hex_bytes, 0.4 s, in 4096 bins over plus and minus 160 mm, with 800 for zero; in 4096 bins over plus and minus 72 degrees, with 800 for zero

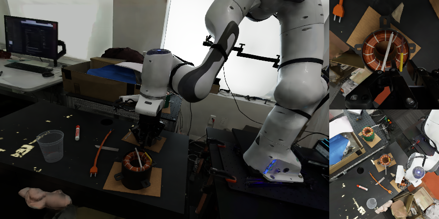R -8 400 491, -1 100 0, 82 1 57, 27. Camera 572, 7 44 90, 99 -16 0

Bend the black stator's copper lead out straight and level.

8007FB801800800800B46
